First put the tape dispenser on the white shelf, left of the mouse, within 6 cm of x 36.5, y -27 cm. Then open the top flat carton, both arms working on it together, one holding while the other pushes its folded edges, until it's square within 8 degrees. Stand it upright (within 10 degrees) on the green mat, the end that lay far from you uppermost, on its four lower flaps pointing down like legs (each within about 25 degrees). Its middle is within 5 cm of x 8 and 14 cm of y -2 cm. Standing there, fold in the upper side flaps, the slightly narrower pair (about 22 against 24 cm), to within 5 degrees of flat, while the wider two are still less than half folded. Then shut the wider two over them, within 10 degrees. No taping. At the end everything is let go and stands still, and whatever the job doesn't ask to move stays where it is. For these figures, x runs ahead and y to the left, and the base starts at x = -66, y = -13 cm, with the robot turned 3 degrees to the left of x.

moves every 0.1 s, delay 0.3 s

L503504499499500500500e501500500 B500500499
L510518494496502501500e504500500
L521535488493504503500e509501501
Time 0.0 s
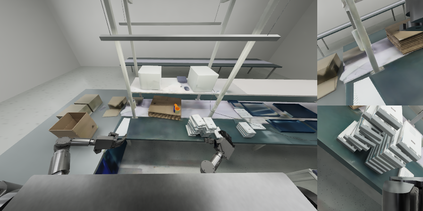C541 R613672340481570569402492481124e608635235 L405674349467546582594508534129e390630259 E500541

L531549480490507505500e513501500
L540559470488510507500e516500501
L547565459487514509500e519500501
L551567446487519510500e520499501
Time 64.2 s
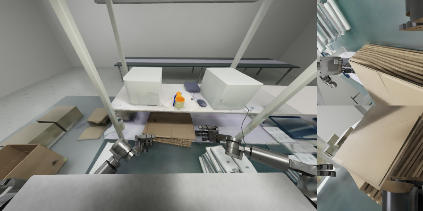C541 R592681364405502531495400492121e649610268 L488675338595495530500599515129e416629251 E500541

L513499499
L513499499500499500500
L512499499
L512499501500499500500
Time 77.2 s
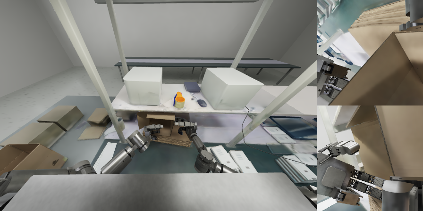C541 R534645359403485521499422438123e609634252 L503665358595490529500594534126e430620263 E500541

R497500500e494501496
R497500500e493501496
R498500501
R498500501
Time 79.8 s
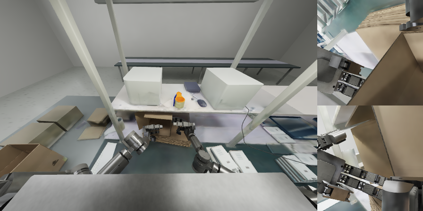C541 R531645359403485521499422438123e606635251 L501659353595490529500594534127e428623260 E500541

L499499498
L499499498
L499499497
L499500497
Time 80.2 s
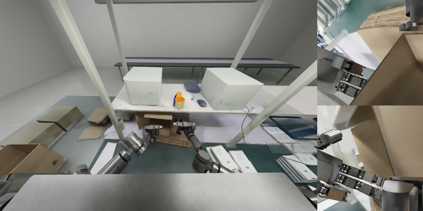C541 R531645359403485521499422438123e606635251 L501658352595490529500594534127e427623259 E500541

L499500498
L498499498
L499499498
L499500498
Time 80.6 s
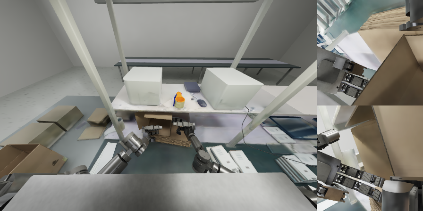C541 R531645359403485521499422438123e606635251 L500658351595490529500594534127e427624258 E500541

L499499498
L499499498
L499499498
L499500498
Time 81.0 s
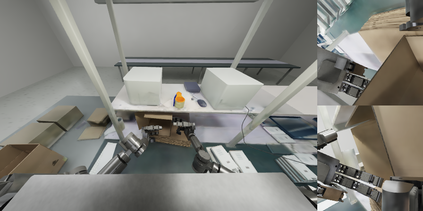C541 R531645359403485521499422438123e606635251 L500657350595490529500594534127e426624258 E500541

hold
hold
hold
hold
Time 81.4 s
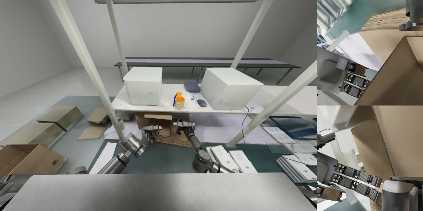C541 R531645359403485521499422438123e606635251 L500657349595490529500594534127e426625257 E500541

L491502502500496500500e499501497
L467507508500486499500e499504488
L440512511501477499500e497507478
L425514508502473501500e497508474
L429512502503475502500e497506476
L452507499502483501500e498504484
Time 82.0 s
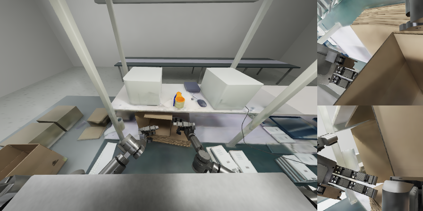C541 R531645359403485521499422438123e606635251 L490659351590488542496594534127e425626254 E500541

L482503499501494501500e499501494
L497500500
hold
hold
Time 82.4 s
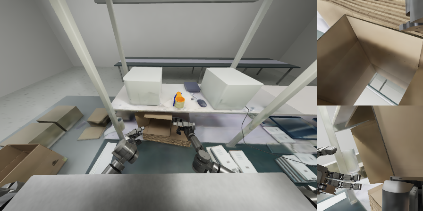C541 R531645359403485521499422438123e606635251 L465663352573487567485593534128e424628246 E500541

hold
L497500503500498501500e501499503
L489500513503494503500e504496511
L480498523506490506500e507493520
L476492527509488509500e509490525
L477484527511489509500e510488526
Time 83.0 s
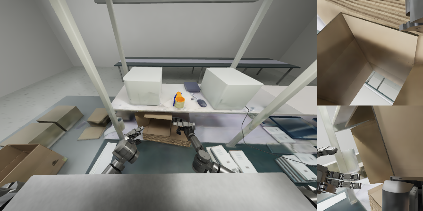C541 R531645359403485521499422438123e606635251 L463663353571488570482592535128e425628247 E500541

L483482523511492508500e508489521
L490486515507495505500e506492514
L497493506502499502500e503496506
L500498501
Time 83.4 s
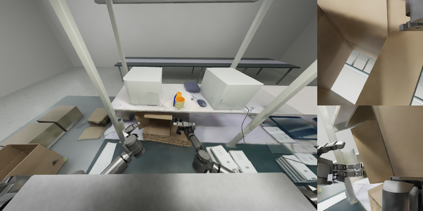C541 R531645359403485521499422438123e606635251 L453659364560484579465583543128e428624256 E500541

hold
hold
hold
R502503504500500500495 L505499503
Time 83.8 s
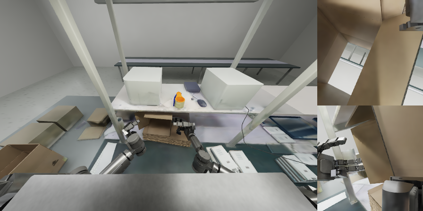C541 R531645359403485521499422438123e606635252 L452657367558483580462581545128e430622259 E500541

R504507509499499501495 L510500506
R504508510499499501496 L512499507
R504508510499500501500 L512499507
R504508509499500502496 L512499506
R504508509499499502500 L512498504501501501500
R503509510499499501495 L510499499502503502500
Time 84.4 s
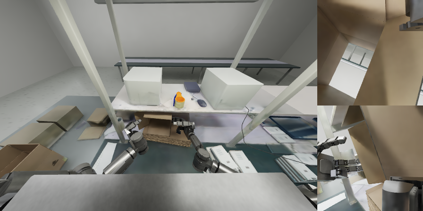C541 R532648362404483521500421439114e606634254 L455657369558483580461581545128e433620262 E500541

R504508510499499501495 L509500495502504501500
R504508510499499501496 L508501492502506501500
R504508510499499501500 L507501490502508502500
R502505505 L503502493501504501500
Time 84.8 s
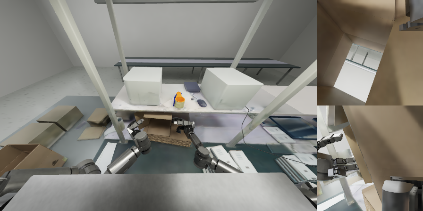C541 R534652367404481520503420440103e607633257 L460657369561483578462579547128e435617264 E500541

R502504506499500501500 L502501493501507500500
R504507509 L504500491501513500500
R504508510499500501491 L503502489500515500500
R503507510499499501491 L503501490500516500500
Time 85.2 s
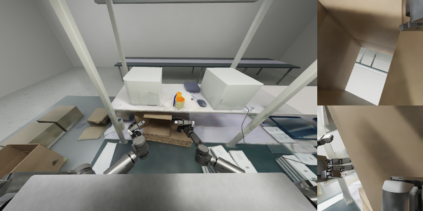C541 R535655370404480519505419441097e607632260 L463657366568482571465577553128e430622259 E500541

R502505511499500501496 L502501492500516500500
R501504511499501500495 L503501493500516500500
R499502512499501499493 L503500495500517500500
R499501513499502499494 L503500496500517500500
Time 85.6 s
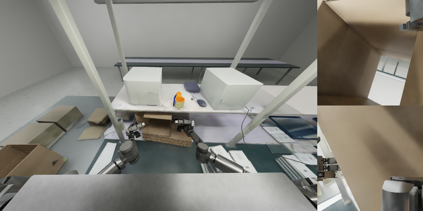C541 R537659374404479520506418443086e607631263 L464657363583482554478577560128e415628254 E500541

R498499512500503500494 L501500497500515499500
R497499511500503499493 L502500498500514499500
R498499508 L501499500500510500500
R499499508499501500494 L501499500500509500500
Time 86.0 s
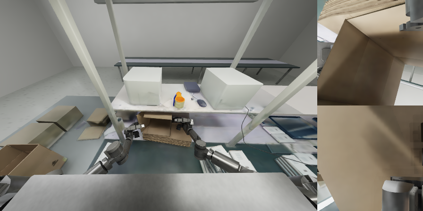C541 R537660380405480522504417444072e604630267 L466658360593482531493577563128e399629255 E500541

R499499509499502499494 L502499500500511500500
R498499508 L501499500500510500500
R498499505 L501499500500506500500
L497499502500504500500
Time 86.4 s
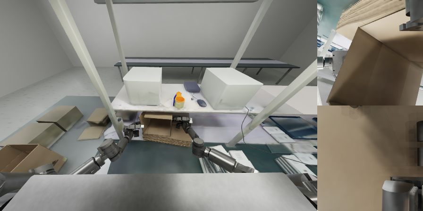C541 R536659384405481525502417444062e601628270 L467658360597482514505577563128e388627259 E500541

L495499503501504500500
L494499503501503500500
L495499502500503500500
L496499502
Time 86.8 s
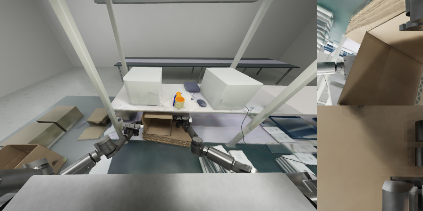C541 R536659386405482527500417445060e600627272 L466657361598482505511577563128e382624263 E500541

L496498502500502500500
L496499501501503500500
L496499502
L497499502500502500500
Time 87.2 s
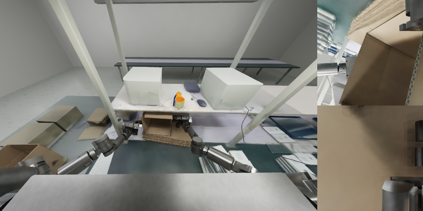C541 R536659386405482526500417445060e600627272 L464657361598482501513577563128e378622265 E500541

L498499501
L498499501500501499500
L498500501500502500500
L498499501
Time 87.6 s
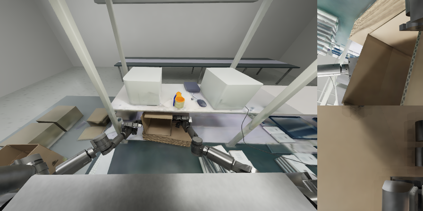C541 R536659386405482526500417445060e600627272 L463657362598482498515576563128e376620266 E500541

L498499501500501500500
L498499501500502499500
L498499501
L498499501501501500500
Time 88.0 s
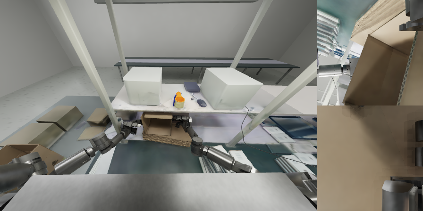C541 R536659386405482526500417444060e600627272 L462657362598482496517576562128e374619267 E500541

L498499501
L498500501500502500500
L498500501
L498499501
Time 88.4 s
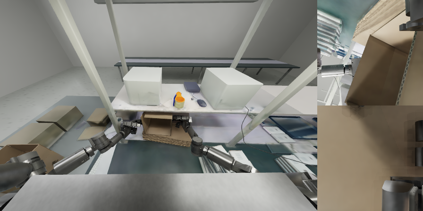C541 R536659386405482526500417444060e600627272 L461657363598482493518576562128e373618268 E500541

hold
hold
hold
hold
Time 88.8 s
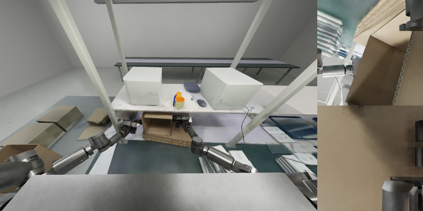C541 R536659386405482526500417444060e600627272 L460657363598482492519576562128e372617269 E500541

hold
R501500500 L499500506500499500491
R501500501 L499500512500498499491
R501500501 L500500510
R501500502 L500500511499498499494
R501500502 L499501513499496499494
R501500501500499500500 L500500510500497499500
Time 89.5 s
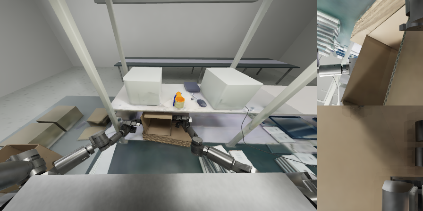C541 R536659386405482526501417445060e600627272 L460657366598481494519576562118e374617270 E500541

R502500501 L500500510500498499494
R502499502 L499501512499497499494
R501499502 L500500511
R501500501500499500500 L501500511500498500494
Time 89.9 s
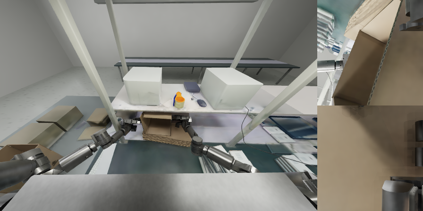C541 R535659386405482525501417444060e600627273 L459658371598480498517576562107e377617272 E500541

R501500501 L501500513500497499495
R502500501 L501500510
R501500501 L502499509500499500493
R501500501 L503499512499499500494
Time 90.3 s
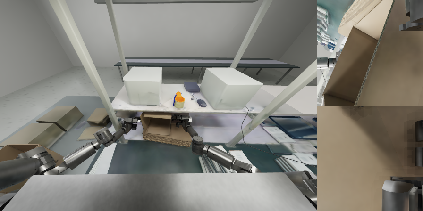C541 R536659387405482524502417444060e600627273 L459658376598479502515577562097e380617274 E500541

L502499510
R502500501 L503499510500499499493
R501499501500499500500 L505500512500499500492
R501499500 L505499509
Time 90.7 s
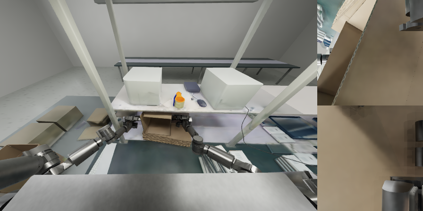C541 R536659387405482524502417444060e601627273 L459658380598478504514577562090e384616277 E500541

L505498510501500500493
L505499512500500500494
L505499509
L505498509500500499493
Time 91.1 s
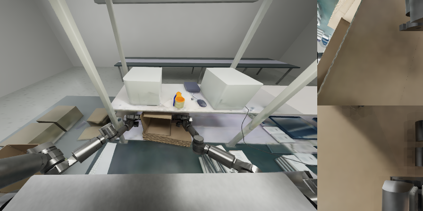C541 R537659387405481524502417444060e601626274 L461659385598478505514577562078e388615279 E500541

L505499510500500500493
L505499509
R499500500 L506499507
R498500501 L507499506
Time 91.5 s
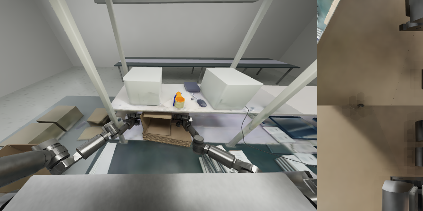C541 R537659387405481524503417444060e601626274 L463659389597478505514577562066e392613283 E500541

R498500501 L505498505
R496500500 L505499502501500500496
R494499500 L506499501
R495499500 L506500500
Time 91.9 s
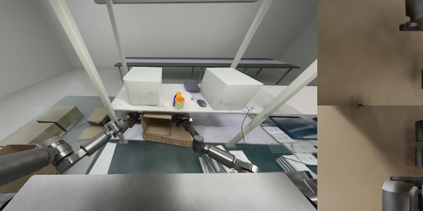C541 R537660387405482524502417445060e601626274 L465658392597478505514577562067e397612285 E500541

R496500501 L505500500
R495500501 L505499500
R494499500 L506499499
R496499500 L504500499
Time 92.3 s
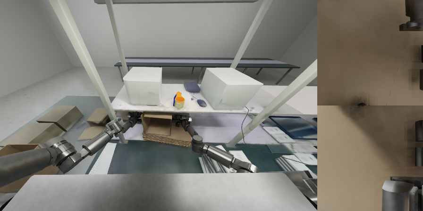C541 R535660388405482524502417445060e600626274 L467658393598478505514577563061e399612285 E500541

R497495500 L502496500
R497490499 L502490499
R498489499 L501489499
R499489500 L501488500
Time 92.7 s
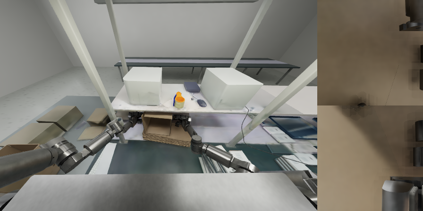C541 R535660388405482525501417445059e599626275 L468658393598479506513577562061e400612285 E500541

R498493500 L502492500
R498497500 L502497500
hold
R498499499 L502499499
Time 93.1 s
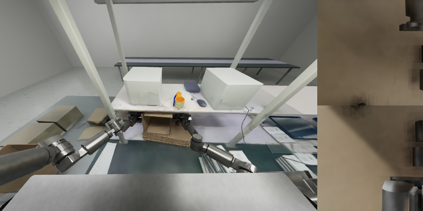C541 R535656388405482525501417445058e599626274 L468655393598480506512577562062e397611286 E500541

R498499499 L502499499
L502498500
L502498500
L502499499
L502499499
L502498499
L502498499
L502498500
L502499500
L502499499
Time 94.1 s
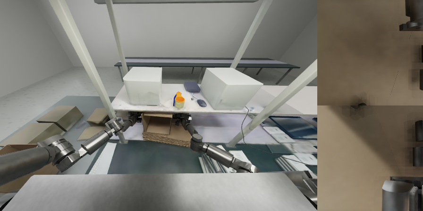C541 R535655388405482525501417445058e599626274 L468655393598480506512577562062e397611286 E500541

L502498499
L502498499
L502498500
L502498500
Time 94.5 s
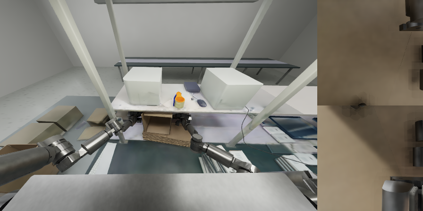C541 R535655388405482525501417445058e599626274 L468655393598480506512577562062e397611286 E500541

L502499499
L502499499
L502498499
L501498499 B494499500
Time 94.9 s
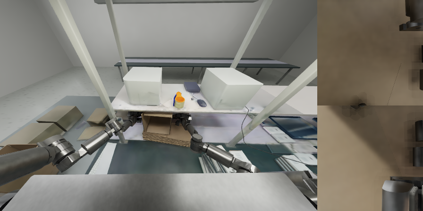C541 R535655388405482525501417445058e599626274 L468655393598480506512577562062e397611286 E500541

L502499500 B489500499
L502499500 B485500500
L502498499 B482500500
L502498499 B481500500
L502499499 B481500500
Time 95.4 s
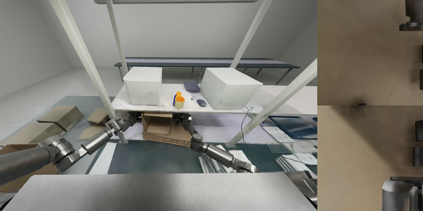C541 R535655388405482525501417445058e599626274 L468655393598480506512577562062e397611285 E500541

L502499500 B481501500
L502498500 B481501500
L502498499 B481501500
L502499499 B480501500
